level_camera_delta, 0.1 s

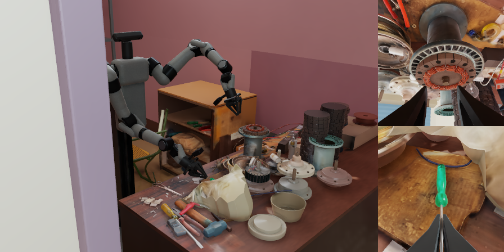R 76 830 1570, 80 48 -36, -41 0 -91, 3. L 260 600 1855, 37 92 -16, 43 -2 90, 33. Camera 871, 0 34 94, 100 0 0

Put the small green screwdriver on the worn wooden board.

R505505498499501500497 L500500500500500500501
